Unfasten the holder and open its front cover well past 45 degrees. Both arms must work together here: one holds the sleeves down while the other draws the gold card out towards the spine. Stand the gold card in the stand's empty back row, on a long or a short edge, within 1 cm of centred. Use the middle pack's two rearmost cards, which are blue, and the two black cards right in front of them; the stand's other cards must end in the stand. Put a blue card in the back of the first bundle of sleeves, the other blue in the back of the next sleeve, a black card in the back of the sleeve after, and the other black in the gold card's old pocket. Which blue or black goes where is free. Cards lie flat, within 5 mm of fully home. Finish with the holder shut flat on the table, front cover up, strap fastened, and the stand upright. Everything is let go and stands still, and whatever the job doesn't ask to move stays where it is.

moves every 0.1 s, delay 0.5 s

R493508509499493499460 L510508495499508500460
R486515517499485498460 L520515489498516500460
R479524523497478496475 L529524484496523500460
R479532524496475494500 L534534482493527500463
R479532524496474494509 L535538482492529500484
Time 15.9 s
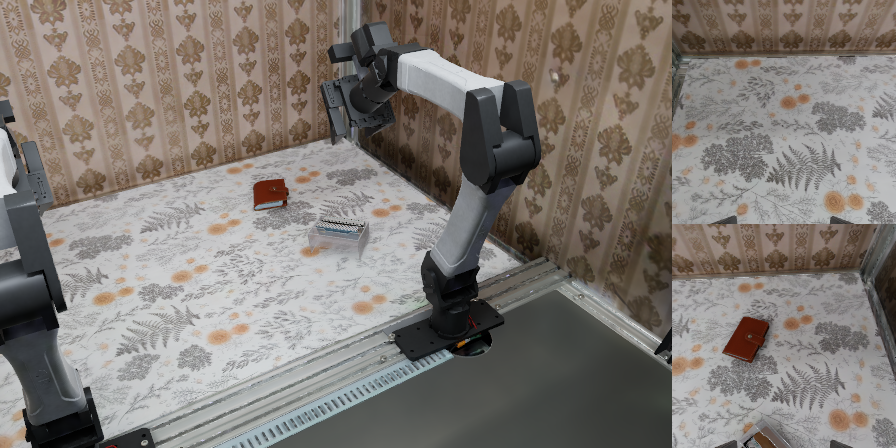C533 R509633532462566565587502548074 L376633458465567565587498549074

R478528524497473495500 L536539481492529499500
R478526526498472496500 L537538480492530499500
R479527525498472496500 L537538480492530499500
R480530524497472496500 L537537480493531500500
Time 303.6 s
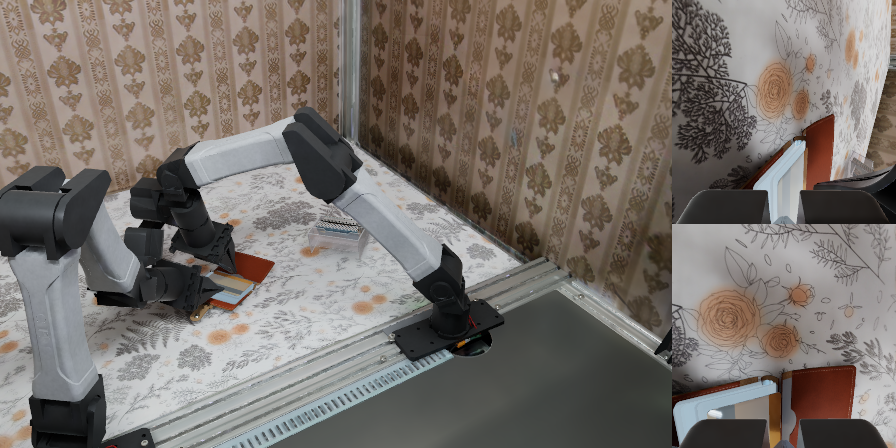C533 R454683489508594533537466587000 L449684479533556576523417552000

R500504499 L498510493497500501500
R500505500 L498509494497500501500
R500506500 L498510494497500501500
R500506500 L498510494497500501500
R501507500 L498510493497500501500
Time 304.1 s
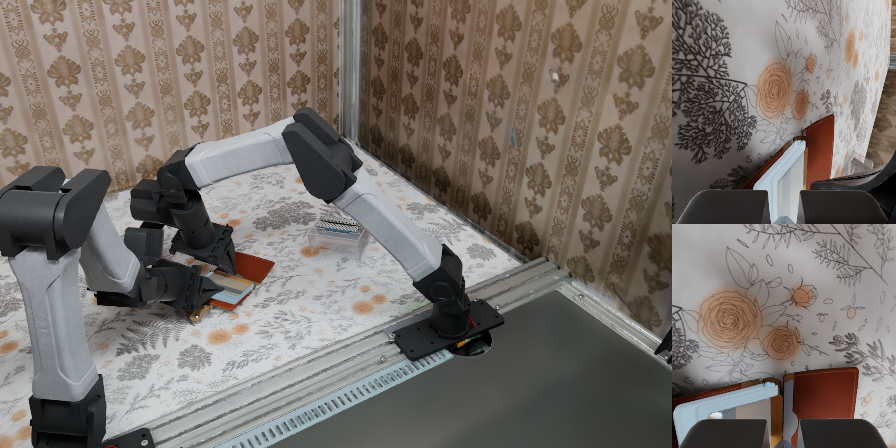C533 R454684489508594533537466587000 L449684479533556576523417551000

R501507501 L498510494497500501500
R501508501 L498510494497500501500
R501510501 L498509494497500501500
R502510503 L498510494497500501500
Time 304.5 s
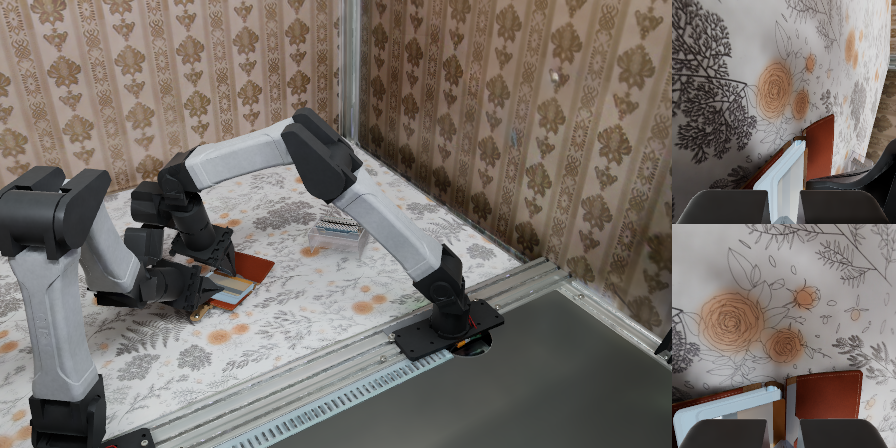C533 R453685489508594533537466587000 L449684479533556576523417551000

R503510504 L498510494497500501500
R504510505 L498510494497500501500
R504510505 L498509494497500501500
R504510505 L498510493497500501500
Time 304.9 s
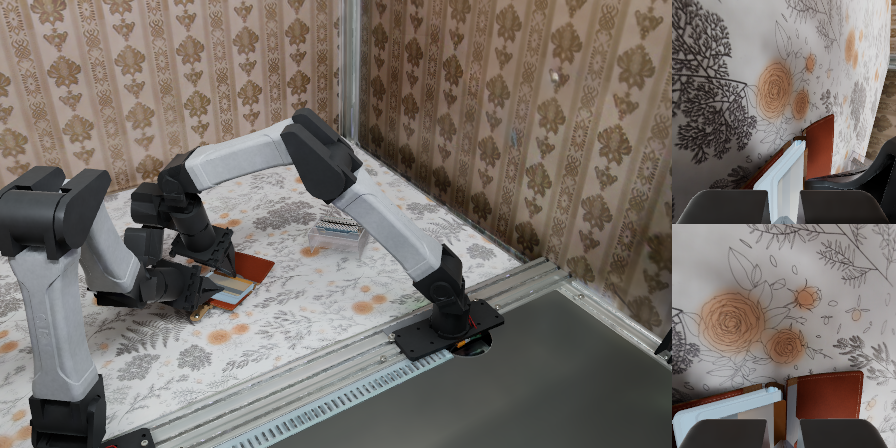C533 R453685489508594534537466586000 L449684479533556576523417551000

R504510505 L498509494497500501500
R504510505497501499500 L498509494497500501500
R504510505497501499500 L498510494497500501500
R503510505 L498510494497500501500
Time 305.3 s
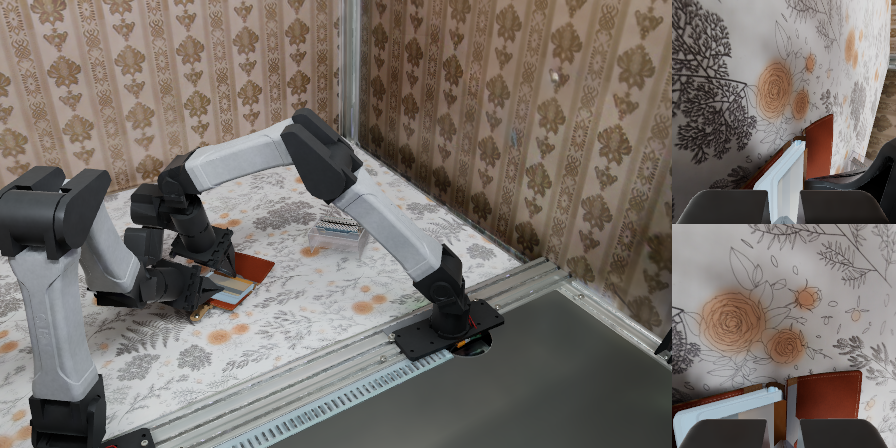C533 R453685489507593535536465586000 L449684479534556576523417551000

R503510505 L498509494497500501500
R503510505 L498510494497500501500
R503510505 L498510493497500501500
R503510505 L498510493497500501500
R503510505 L498509493497500501500
R503510505 L498510493496500501500
R503510505 L498510494497500501500
R503510504 L498509494497500501500
R504510506 L498509493497500501500
R505510508 L498510494497500501500
R505511509 L498510494497500501500
R506511510498501499500 L498510494497500501500
R507511512498502499500 L498510494497500501500
R508511513498502499500 L498510494497500501500
R507511513498502498500 L498509494497500501500
R507511513498502498500 L498510493497500501500
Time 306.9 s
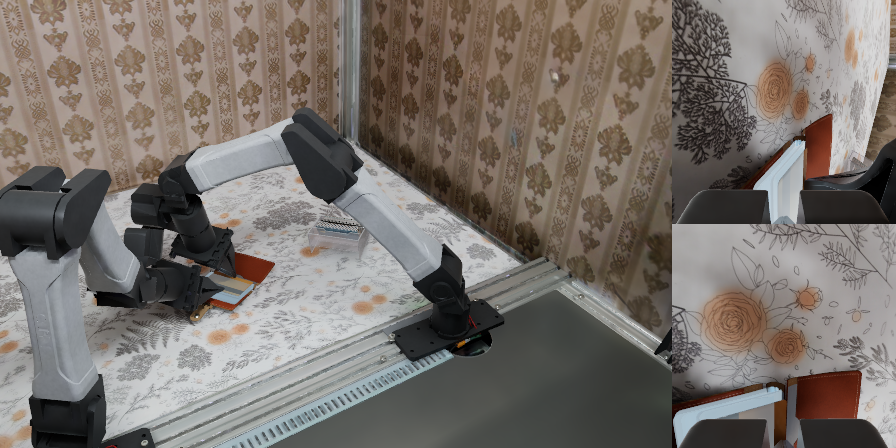C533 R453685489507593535536465587000 L449684479534556576523417551000

R507511513498503498500 L498509494497500501500
R507511513498503498500 L498510493496500501500
R507511513498503498500 L498509494497500501500
R507511513498503498500 L498509494497500501500
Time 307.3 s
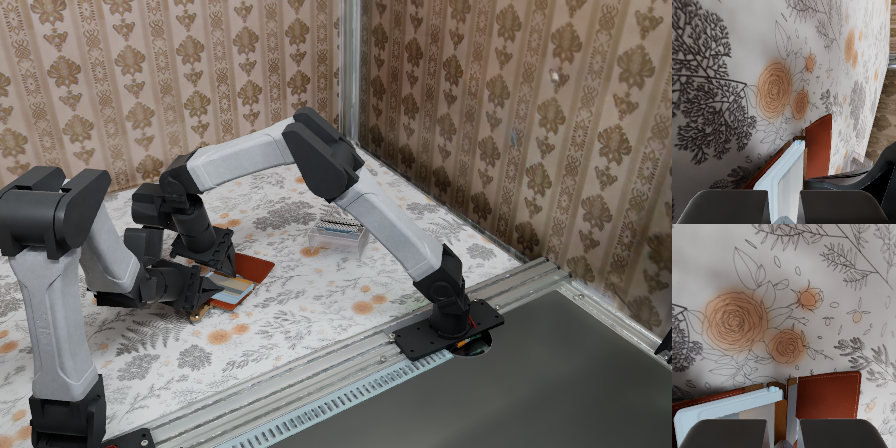C533 R453685489506593535535465587000 L449684479534556576522417551000

R507511513498503498500 L498510493497500501500
R507511513498503498500 L498509494497500501500
R507511513498503498500 L498510493496500501500
R507511513498503498500 L498510494497500501500
R507511513498503498500 L498509494497500501500
R507511513498503498500 L498509494497500501500
R507511513498503498500 L498510494497500501500
R507510514499502498500 L498509494497500501500
R507510514501502498500 L498510493496500501500
R507510515502501497500 L498510494497500501500
R507509515504501496500 L498509494497500501500
R507508516505501496500 L498509494496500501500
R507508516506500496500 L498510494496500501500
R507508516506500496500 L498509494497500501500
R507508515505500496500 L498509494497500501500
R507508515504501496500 L498509494497500501500
R507508514503501496500 L498509494497500501500
R507508514503501496500 L498510494497500501500
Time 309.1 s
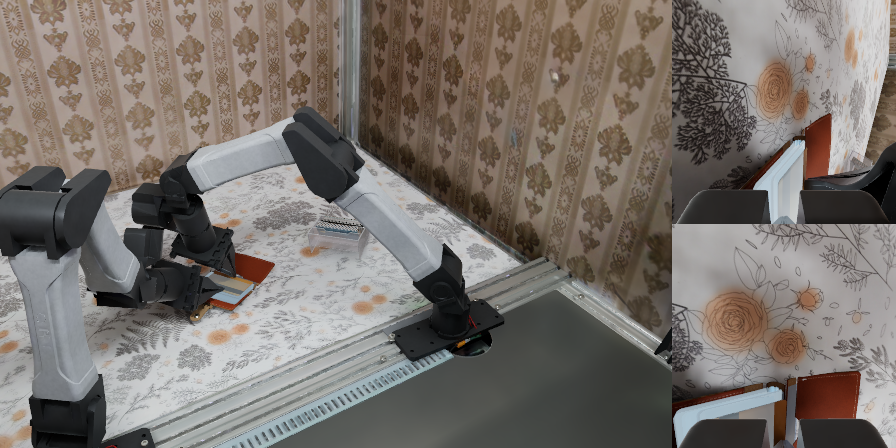C533 R453685489506593535534465587000 L449684479534556576522417551000

R507508511502501497500 L498510494496500502500
R506503506 L498510494496500502500
R506503506 L498509494497500502500
R506503506 L498509494497500502500
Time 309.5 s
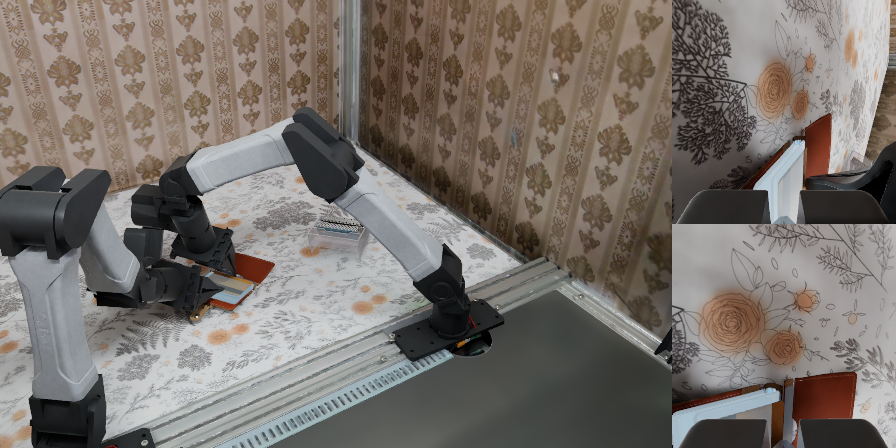C533 R453685490506592538534462586000 L449684479534556576522417551000

R506503506 L498509494497500502500
R506502506 L498509494497499502500
R506502506 L498509494497499502500
R506502506 L497509494497499502500
R506502506 L496509494497499502500
R506502506 L496509494497499502500
R506502506 L497509494497499502500
R506499506 L497509494497499502500
R506496506 L497509494497499502500
R505493506 L497509494497499502500
R505491506 L497509494497499502500
R504487504496502500500 L497509494497499502500
R504484502491502502500 L496509495497499502500
R500481498486503506500 L496509494497499502500
R494479491483502510500 L497509494497499502500
R494478487485501512500 L497509494497499502500
R494477484487500514500 L497509494497499502500
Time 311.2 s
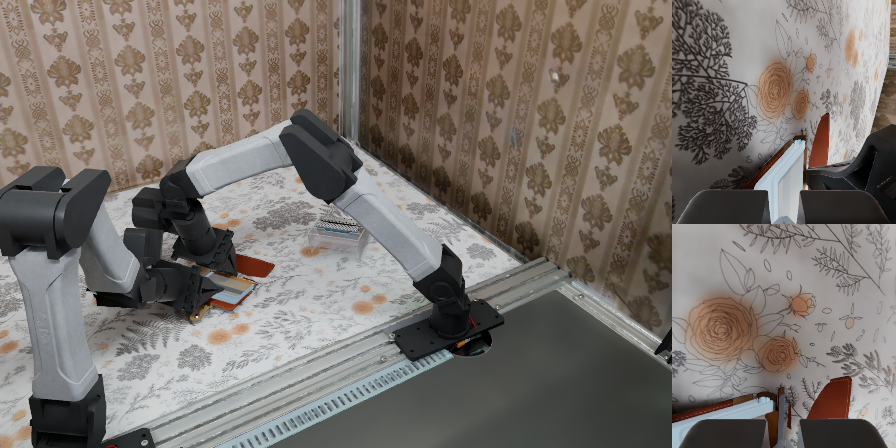C533 R454686492508591540533460585000 L449684479534556576522417551000

R495476481489498515500 L497509494497499502500
R493476481491498514500 L497509494497499502500
R492476484492498511500 L497509494497499502500
R491476487494498510500 L497509495497499502500
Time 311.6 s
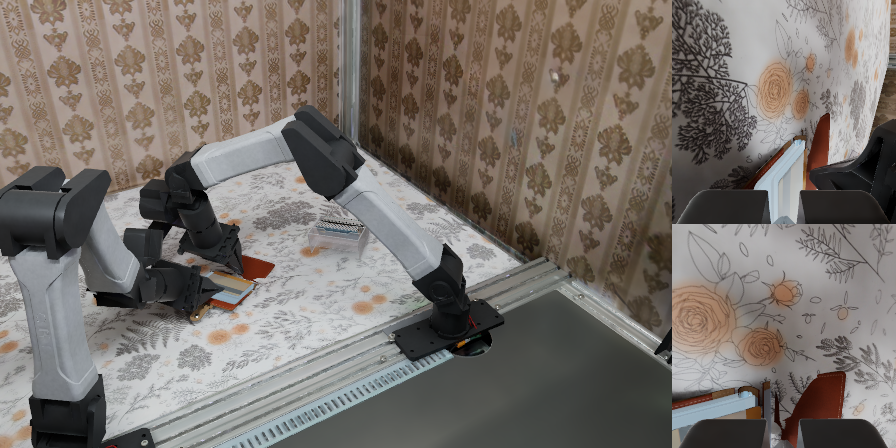C533 R457686494509595531536468588000 L449684479534556576522417551000

R490475489495499509500 L496509495497499502500
R490475490496499509500 L496509495497499502500
R490475490496499509500 L497509494497499502500
R491476492497499508500 L497509494497499502500
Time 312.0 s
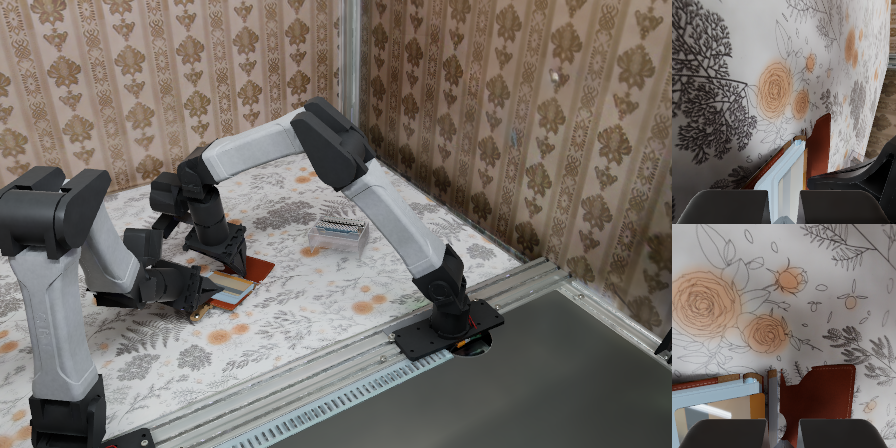C533 R458686492504597525538476589000 L449684479534556576522417551000

R493482494498500506500 L497509494497499502500
R496490496 L497509494497499502500
R498498498 L497509495497499502500
R498499499 L497509495497499502500
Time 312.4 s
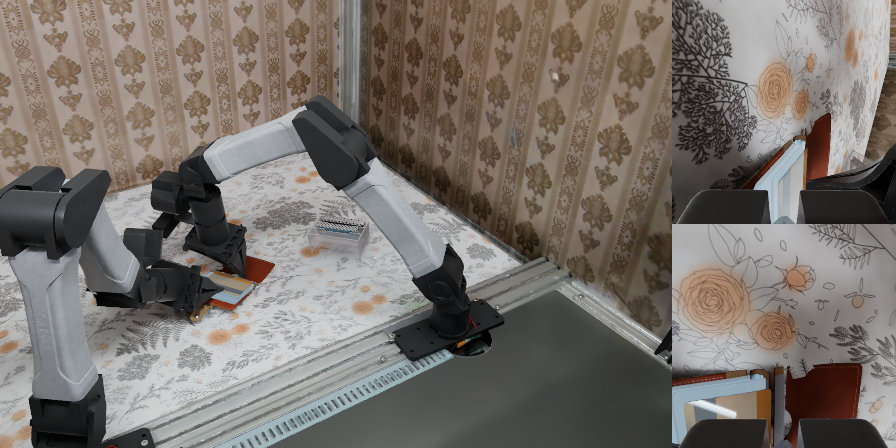C533 R457686490501598522537479590000 L449684479534556576522417551000

R498499500 L497509495497499502500
R498499500 L496509495497499502500
R498499501 L496509495497499502500
R498499501 L497509494497499502500
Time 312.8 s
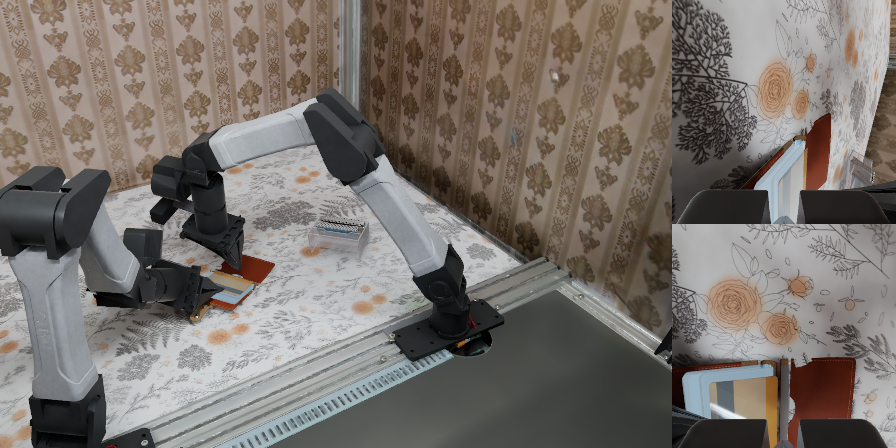C533 R456680489496598520538483591000 L449684479534556576522417551000

L497509494497499502500
L497509494497499502500
L497509494497499502500
L497509495497499502500
R499502500494500503514 L497506495497499502500
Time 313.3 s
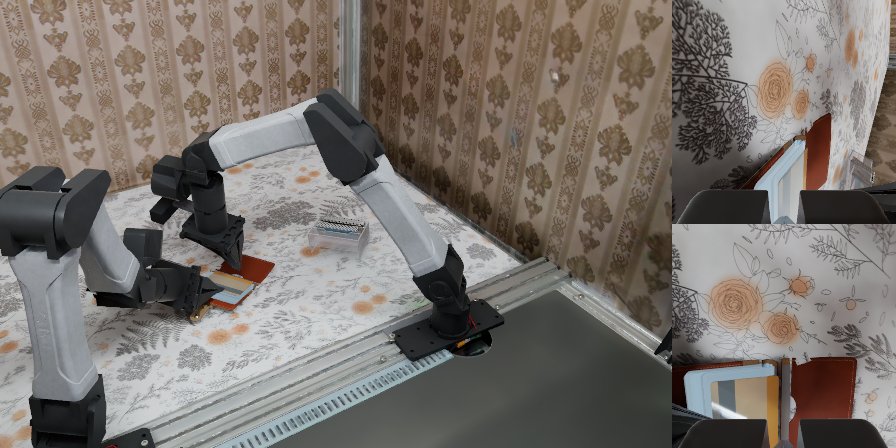C533 R456680489495598520538484591000 L449684479534556576522417551000

R499502500488500506511 L498503496497499502500
R498502501483500508510 L498500496497499502500
R500502503480500509500 L498497497497499501500
R500501501479498510500 L499495499
R499501499478497511500 L500492501
R499502496478497512500 L501487502
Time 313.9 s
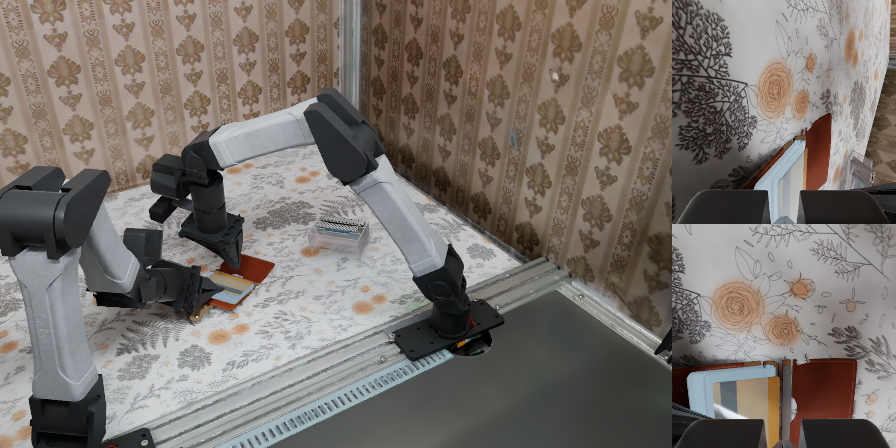C533 R455680489494598518539486591008 L449684479534556576522417551000

R499502496478497511500 L502482504
R502506495484497507500 L504478505503500500500
R503510494489497504500 L508474507505500500500
R503514493494497501500 L515474505507503504500
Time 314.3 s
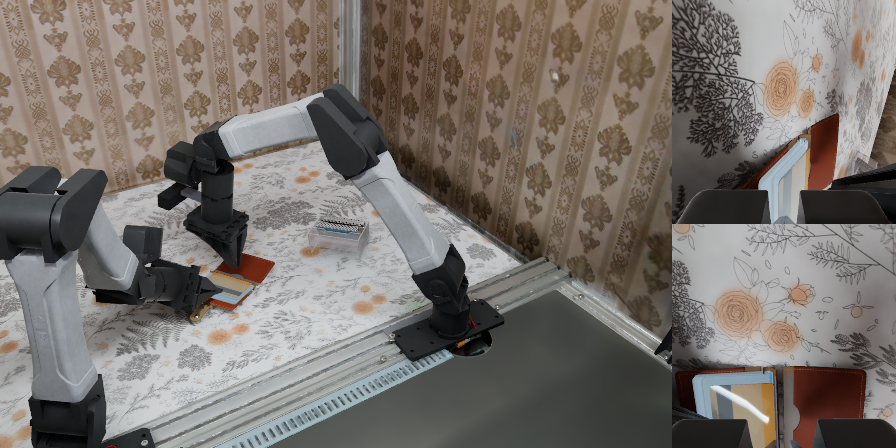C533 R455680490486599499542507591010 L449684477533559574523419554000

R505517495496498499500 L522473504508506507500
R507517497497498498500 L526475504509508508500
R508516497498498498500 L526473508511509507500
R508516498498498497500 L520467517514506505500
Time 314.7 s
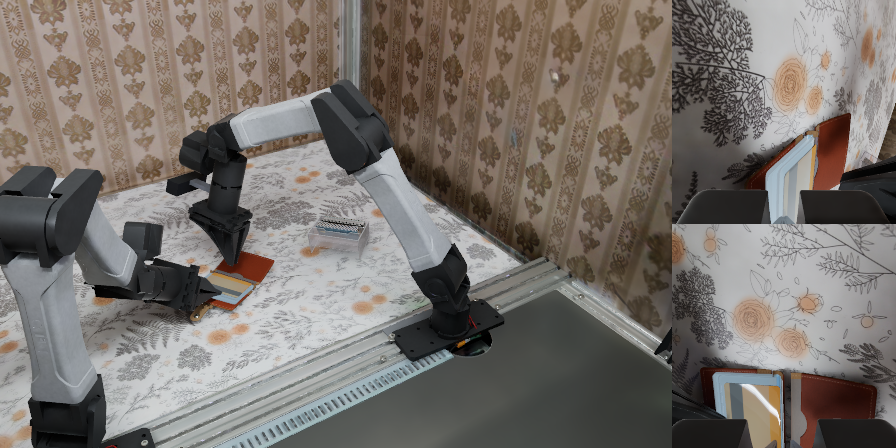C533 R453679491475595482540527588010 L449684476532563571524422559000

R509515498498499497500 L517467518513505503500
R508514499499499497500 L516469517512503500500
R508514499499499497500 L517471516512502498500
R507511500 L518473515511502497500
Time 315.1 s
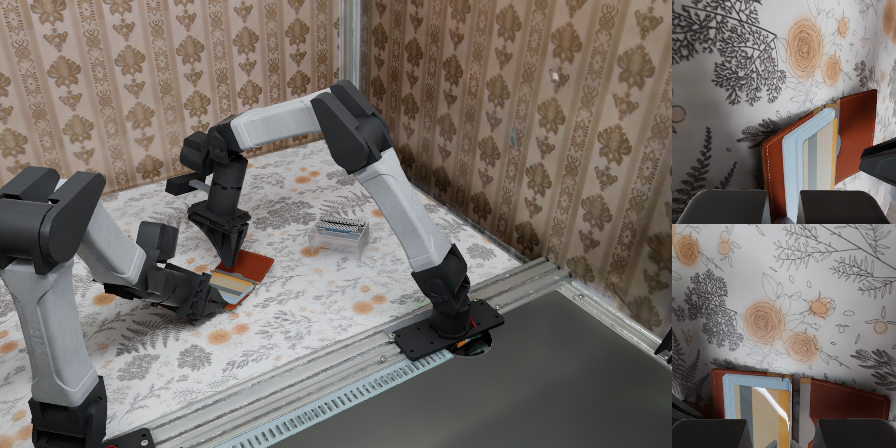C533 R452679490473594479538531587010 L453687470530570565534428561000

R504509501 L517476515510502496500
R503507501 L512479516510500496500
R502505501 L511480516509500496500
R502504501 L509480515508499496500
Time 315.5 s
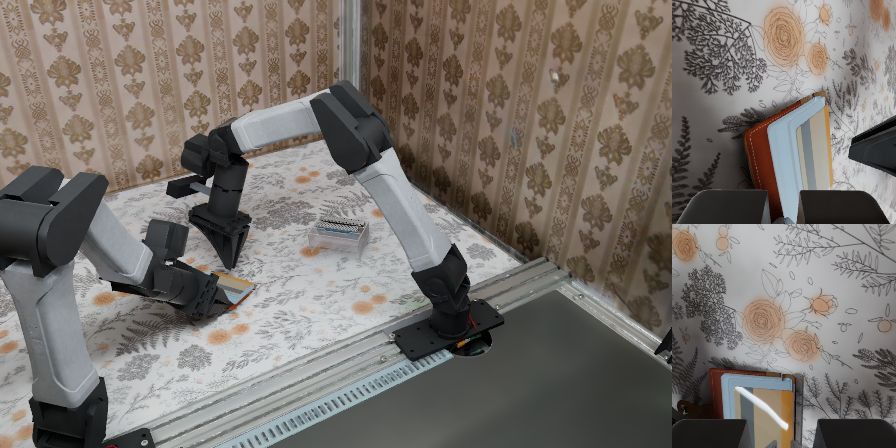C533 R453681489473594478538531587010 L455687470528570566541429557000

R501503501 L509480514508499496500
R501503501 L509480514508499496500
L508480513507499496500
L508480513507499496500
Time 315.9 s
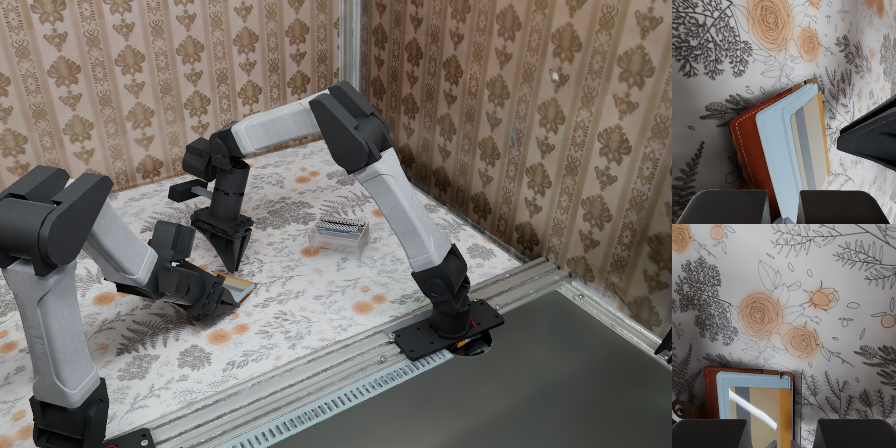C533 R454682489474594478537531588010 L458687470530569567543428555000

L508480513507499496500
L507481513507499496500
L504483512505499496500
L502485510504499497500
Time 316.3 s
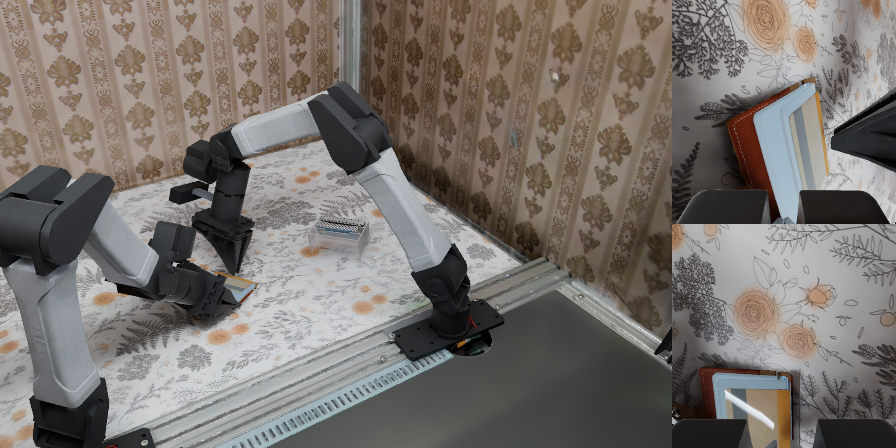C533 R454683489475594477538531587010 L458687470530568567543428554000

L502487509504499498500
L502487509504500498500
L502488508504500498500
L501490506503500499500
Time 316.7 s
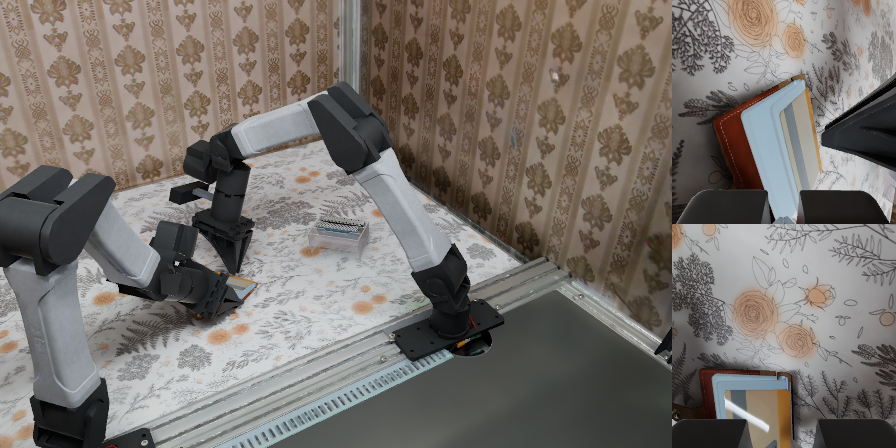C533 R454683489475594477538531587010 L460685471531566569542426552000

L501493503
L500496501
L500497500
hold
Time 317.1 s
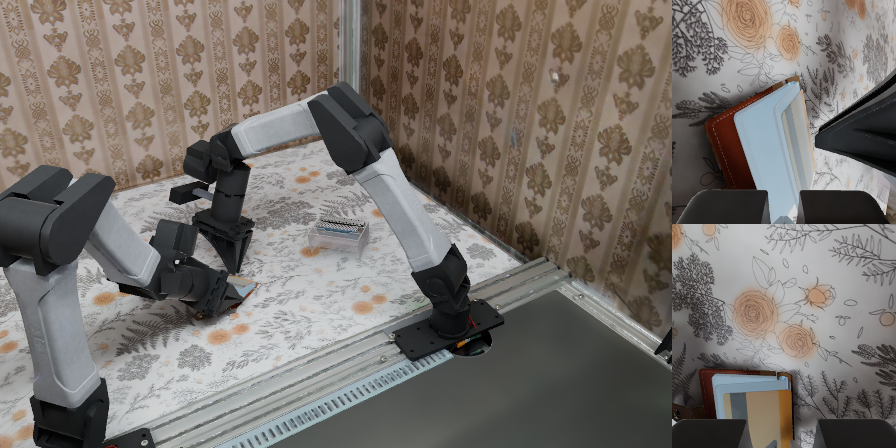C533 R454683489475594477538531587010 L460684472531564570541425551000

hold
hold
hold
hold
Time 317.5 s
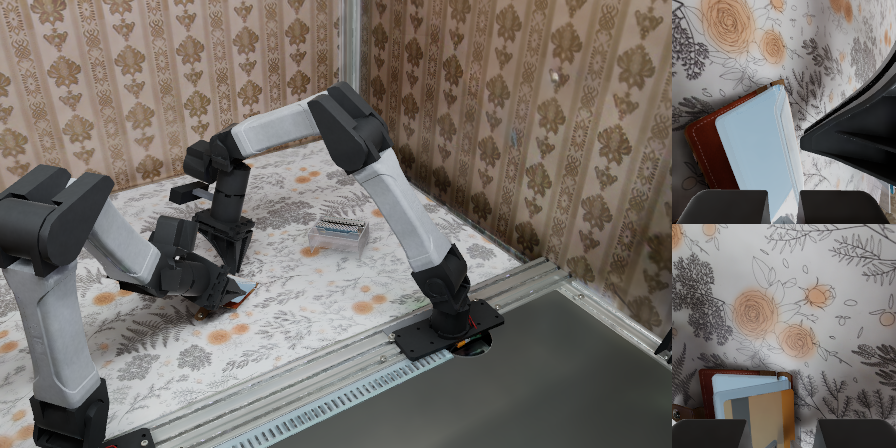C533 R454683489475594477538531587010 L460682474531563571540423550000

L498499497498500501500
L497497495
L497493496499500501500
L498491497499500501500
L498490499
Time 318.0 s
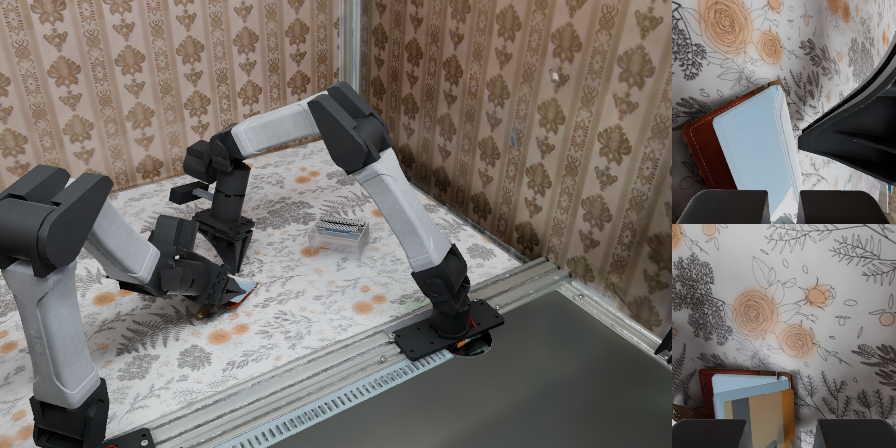C533 R454683489475594477538531587010 L460682474531562572540423549000

L499487501
L500486504
L501487505
L502491508
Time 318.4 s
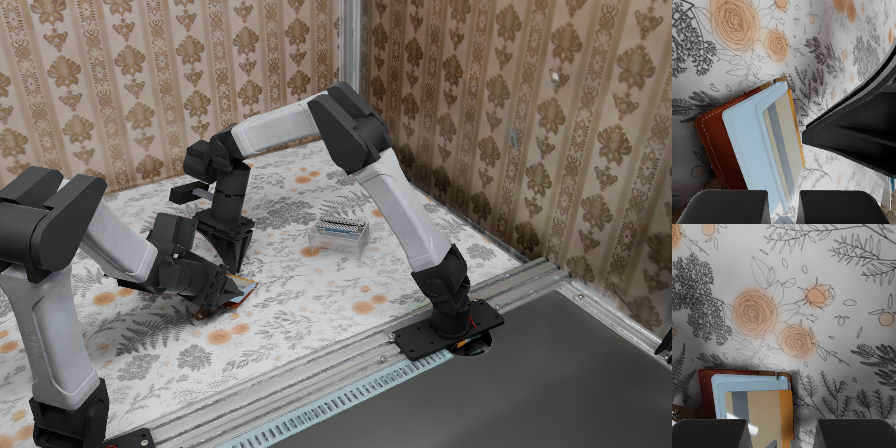C533 R454683489475594477538531587010 L460681471531565570541425552000

L503494509
L504498510
L504503510
L503510508
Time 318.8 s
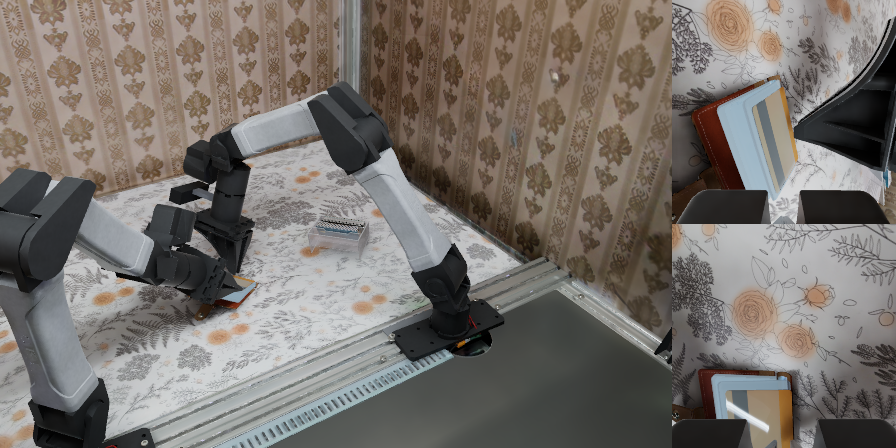C533 R454683489475594477538531587010 L460677471531566569541426553000

L501516505497500501500
L500518503497500501500
L501516503
L500517501
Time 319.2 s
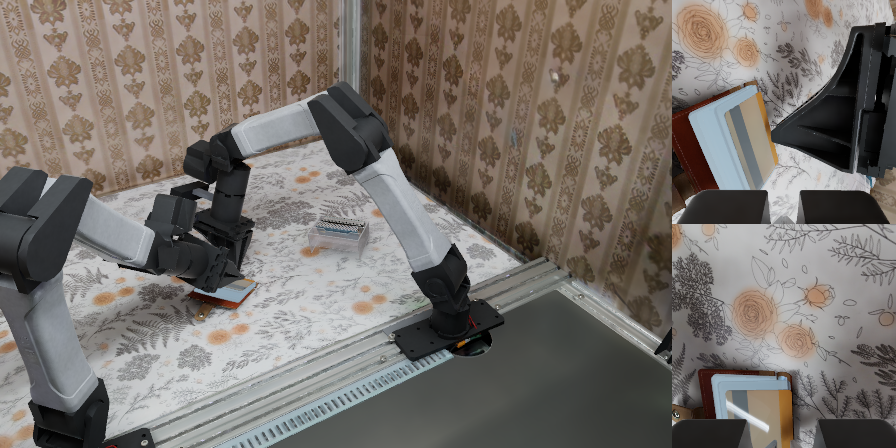C533 R454683489475594477538531587010 L460673474531564571541424551000

L500517499
L499519497497500501500
L498521495496500502500
L497524493496500502500
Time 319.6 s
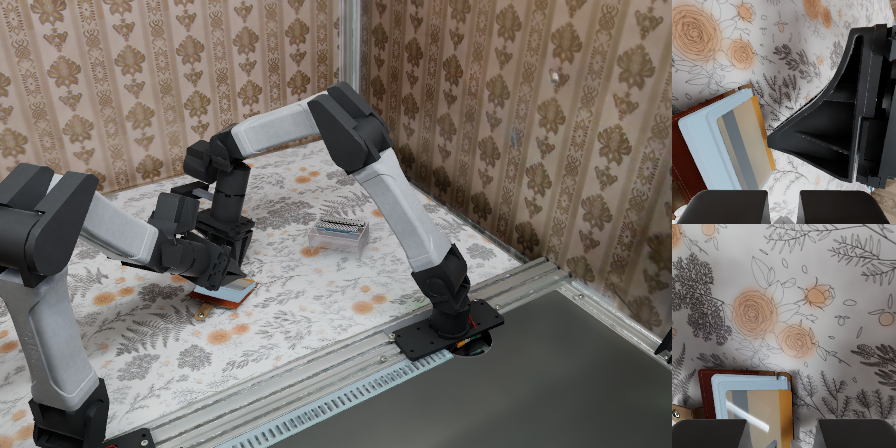C533 R454683489475594477538531587010 L461674476531564571541424551000

L497526491496500502500
L496528489495500502500
L494532486493500502500
L494532486493500502500
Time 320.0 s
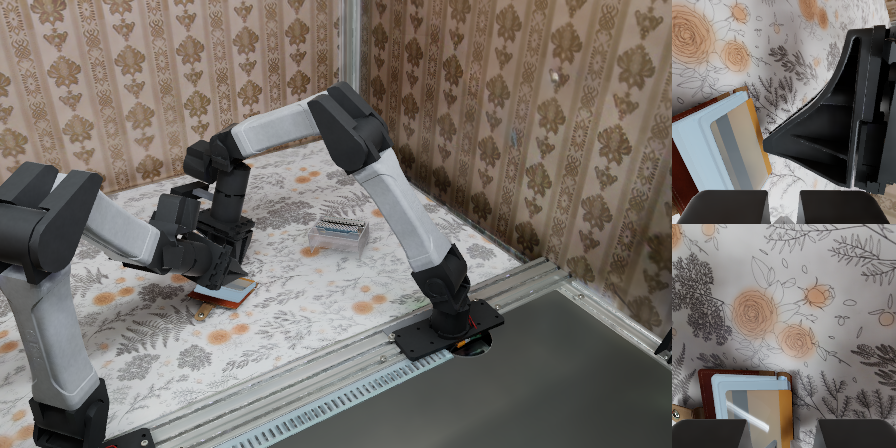C533 R454683489475594477538531587010 L461674477531562572540423549000

L495531486494501502500
L495531486494500502500
L495531485494500502500
L495530485494500502500
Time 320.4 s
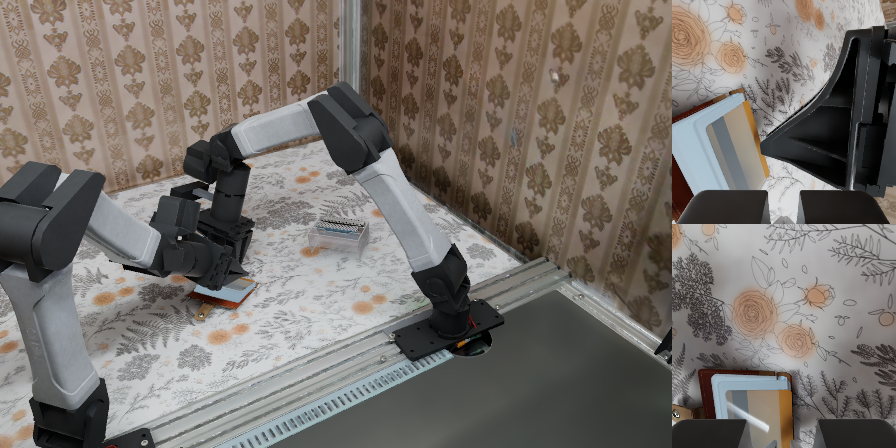C533 R454683489475594477538531587010 L462675478532561573540422548000

L495529486494500503500
L495528486494500503500
L495528486494500502500
L494528485494500502500
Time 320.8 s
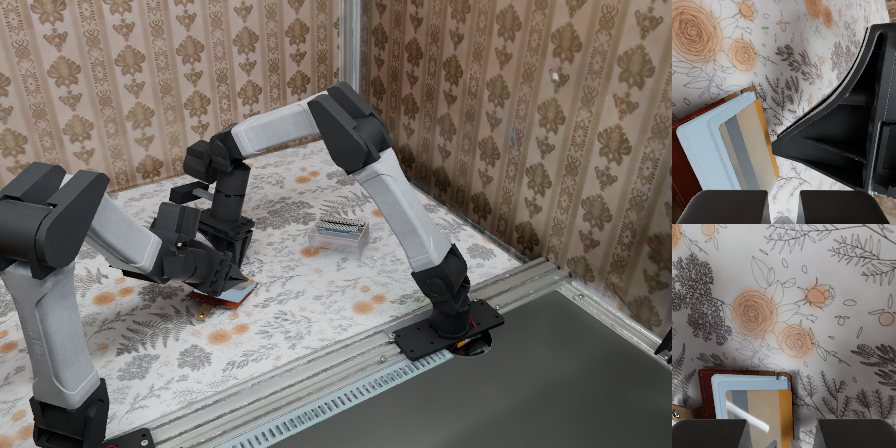C533 R454683489475594477538531587010 L461677477532561573540422548000

L495529485494501502500
L495527486494501502500
L495525487494500502500
L495523488494500502500
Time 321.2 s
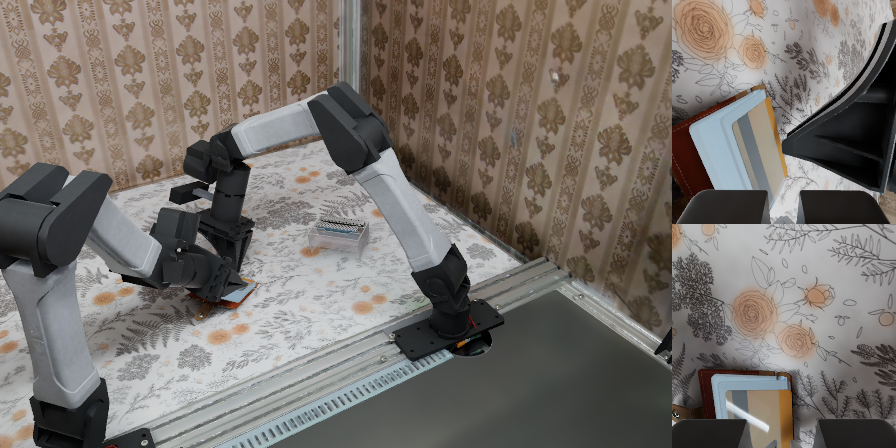C533 R454683489475594477538531587010 L461679476532561573540422548000

L495522488495500502500
L495522488495500502500
L495522488494500502500
L495519490495500502500
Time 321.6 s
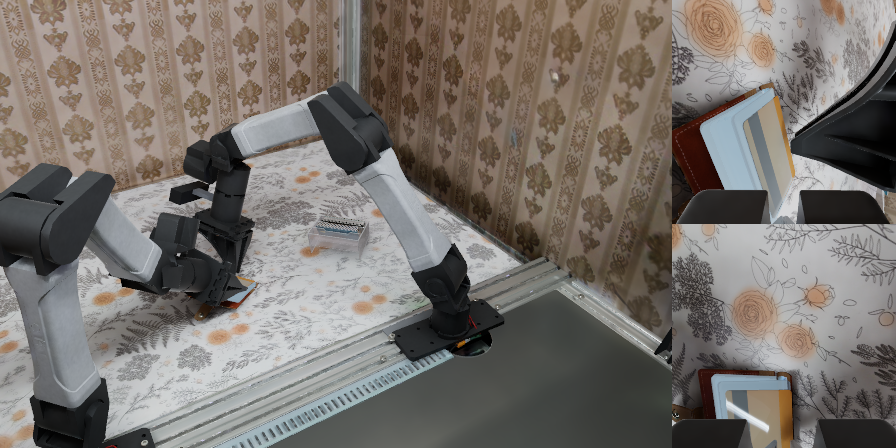C533 R454683489475594477538531587010 L461681475532561572540422548000

L497511494497500502500
L497509495497500502500
L497509495497500502500
L498508495
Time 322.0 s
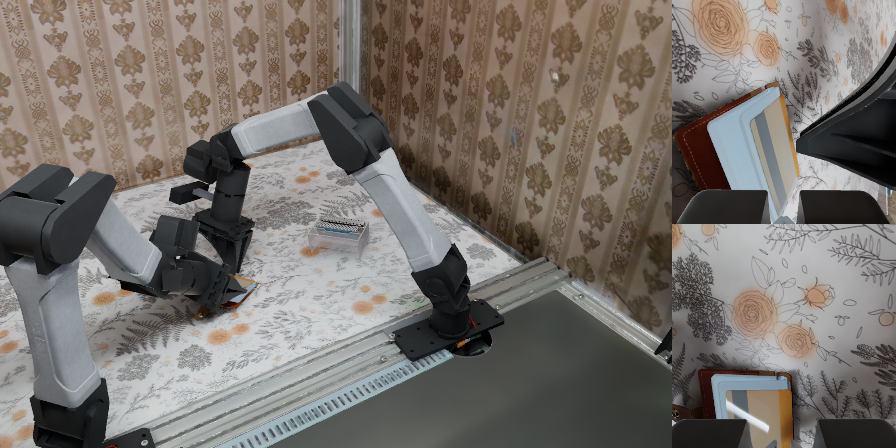C533 R454683489475594477538531587010 L461683474531562572540423549000

L498508495
L498508495
L498508495
L498508495
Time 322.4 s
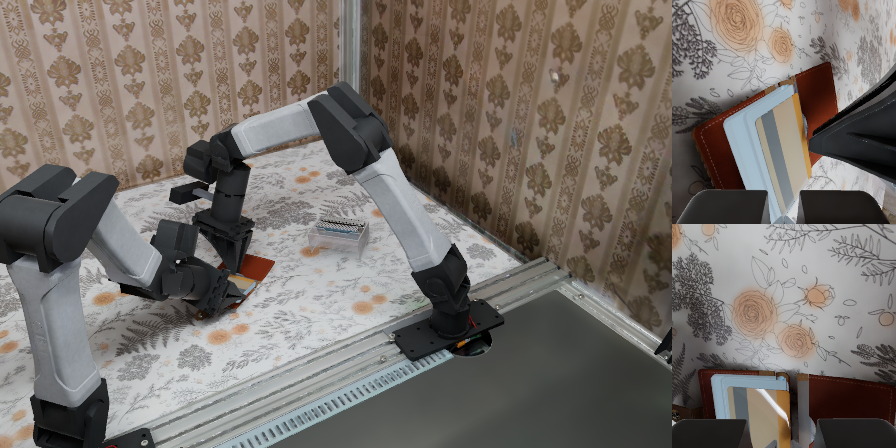C533 R454683489475594477538531587010 L460684473531563571540423550000

L498507496
L498507496
L499507496
L499507496
L499507496
L498507496
L498507496
L499507496
L499507496
R500501500 L498507496
R500503500 L498507496
R500504501 L498507496
R501506501 L499507496
R501507501 L499507496
R502508500 L498507496
R503509499 L498507496
R504510499 L498507496
R505511499 L498507496
R506512498 L499507496
R507512498 L499507496
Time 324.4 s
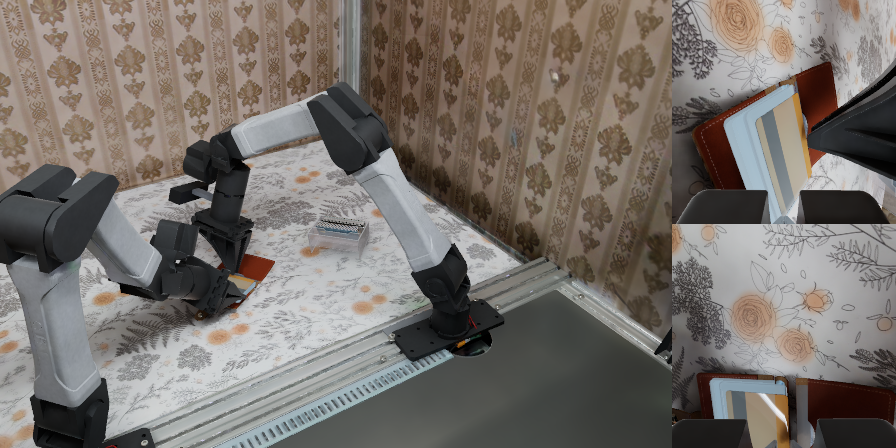C533 R453684490474594478538531587010 L460684473531563571540423550000

R507512499 L498507496
R507510499 L498507496
R507510498 L499507496
R507510498 L499507496
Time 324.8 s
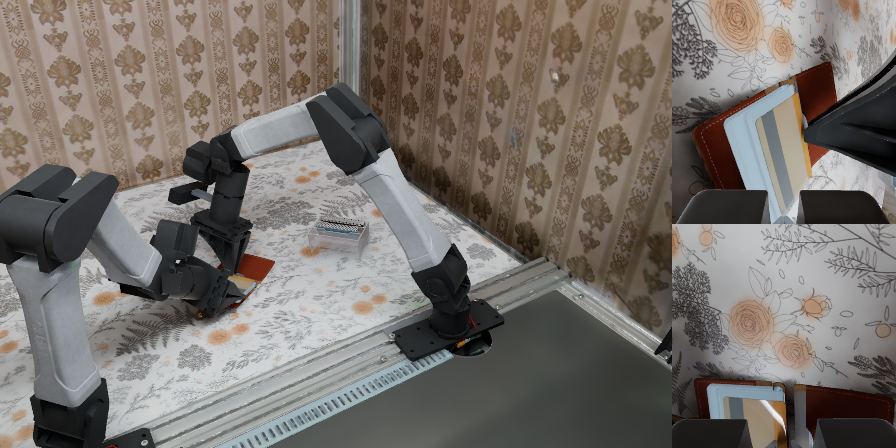C533 R453685490473594478537531588010 L460684473532563571540423550000

R507510498 L499507496
R507510498 L498507496
R507510498 L498507496
R507510498 L498507496
R506509497500499497500 L499507496
R506509497500499497500 L499507496
R506509497500499497500 L498507496
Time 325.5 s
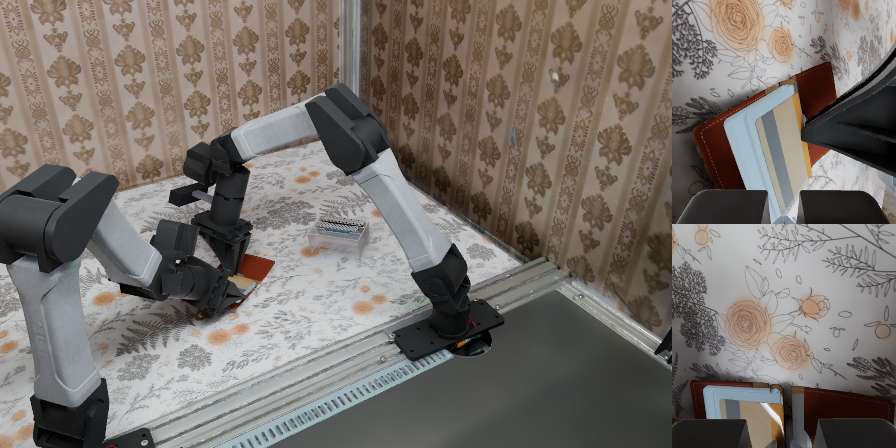C533 R453685491473594478538531587011 L460684473532563571540423550000

R506509497500499497500 L498507496
R506509497500499497500 L499507496
R506509497500499497500 L499507496
R506509497500499497500 L498507496
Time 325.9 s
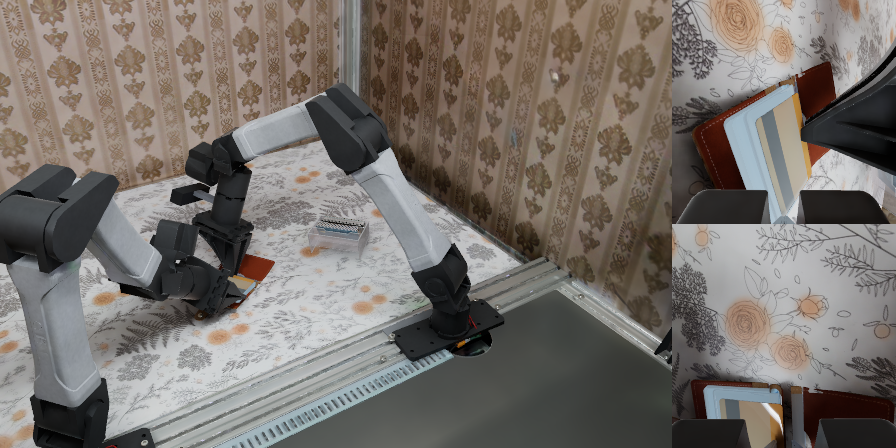C533 R453686491472593477538533587012 L460684473532563571540423550000

R506509497500499497500 L498507496
R506509497500499497500 L498507496
R507509499501499496500 L499507496
R507509500502499496500 L498507496
R507510502503499496500 L498507496
R508510504504499495500 L498507496
R508510505504500495500 L498507496
R509511507505500495500 L498507496
R509511508506500494500 L498507496
R510511510507500494500 L499507496
R510511512508500494500 L499507496
R510512513508501493500 L499507496
R510512513508501493500 L498507496
R510512513508501493500 L498507496
R510511513508501493500 L498507496
R510511513508501493500 L499507496
R510512513508501493500 L499507496
R510512513508501493500 L498507496
R510511513508501493500 L498507496
R510511513508501493500 L499507496
R510512513508501493500 L499507496
R510512513508501493500 L498507496
R510511513508501493500 L498507496
R510511513508501494500 L498507496
R510511513508501494500 L498507496
R510510514509501494500 L498507496
R509509515509501494500 L499507496
R509508516510501494500 L499507496
R509507517511501494500 L498507496
R509507517511501494500 L498507496
R509507517511501494500 L498507496
R509507517510501494500 L498507496
R509507517510501494500 L499507496
R508507517510501494500 L498507496
R508507517510501494500 L498507496
R508507517510501494500 L498507496
R508507517510501494500 L499507496
R508507516510501494500 L499507496
R508507516510501494500 L498507496
R508507516510501494500 L498507496
R508507516510501494500 L498507496
R508507516510501494500 L499507496
R508507516510501495500 L498507496
R508507516509501495500 L498507496
R508507515509501495500 L499507496
R508507515509501495500 L498507496
R508507515509501495500 L498507496
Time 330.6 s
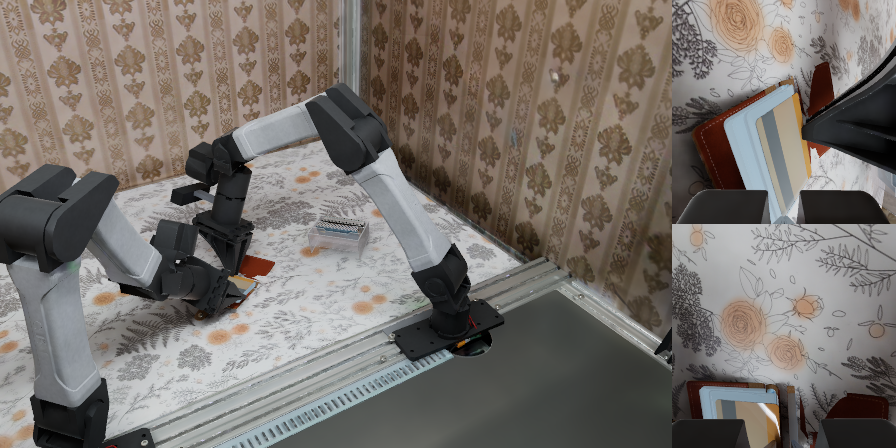C533 R453686491473594478538532587012 L460684473532563571540423550000

R508507515509501495500 L498507496
R508507515509501495500 L499507496
R508507515509501495500 L499507496
R508507515509501495500 L498507496
R508509513508500494500 L498507496
R508512511506500494500 L499507496
R509515513507500493500 L499507496
R510517514508501492500 L498507496
R512517517510501491500 L498507496
R513517520511501491500 L498507496
R514517522513501490500 L498507496
R514516523514501490500 L499507496
R514514524514501490500 L498507496
R514513524514501491500 L498507496
R512512521512501492500 L498507496
R510511518510501493500 L498507496
R509509516508501494500 L498507496
R508509514507500495500 L499507496
R508509514508500495500 L499507496
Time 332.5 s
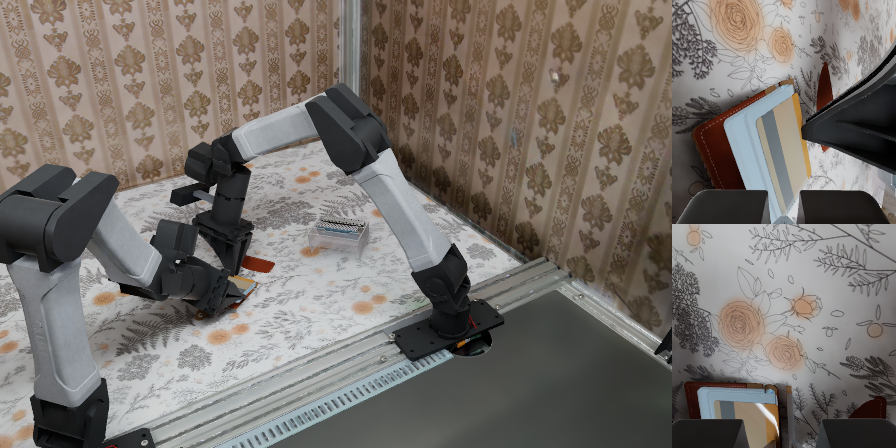C533 R453686491473594479539530587012 L460684473532563571540423550000

R508509514508500495500 L498507496
R508509514508500495500 L498507496
R508509514508500495500 L499507496
R508509515508500495500 L499507496
R508509514507500495500 L498507496
R508509514507500495500 L498507496
R508509514508500495500 L499507496
R508509514508500495500 L499507496
R508509515508501495500 L498507496
R508509514507500495500 L498507496
R508509514507500495500 L499507496
R508509514508500495500 L498507496
R507508513507500496500 L498507496
R506507511506500496500 L498507496
R506506510505500497500 L498507496
R505506508504500497500 L498507496
R504505507503500498500 L499507496
R503504505502499499500 L499507496
R502504504 L498507496
R502503503500499500500 L498507496
R501502501 L498507496
R500502500499499501500 L498507496
R499501498498499501500 L499507496
R499500497497499502500 L498507496
R499501497497499502500 L498507496
R499501498 L498507496
R499501498 L498507496
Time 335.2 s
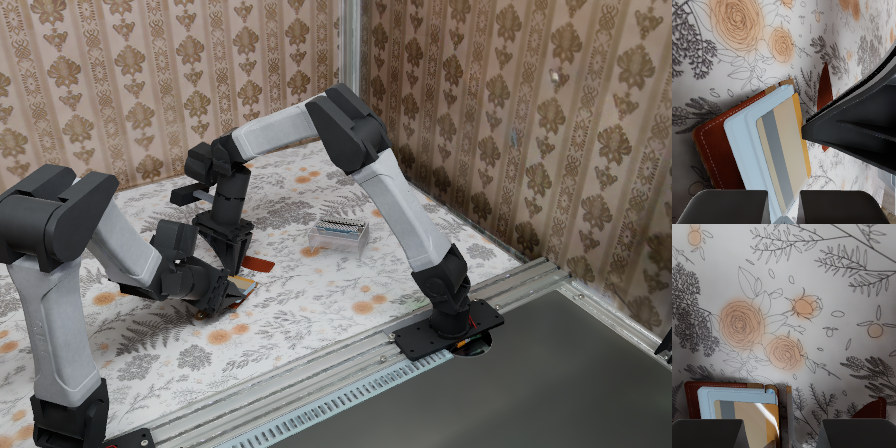C533 R453686491473594479538530587012 L460684473532563571540423550000

R499501498 L498507496
R499501498 L498507496
R499501498 L498507496
R499501498 L498507496
R499501498 L499507496
R499501498 L498507496
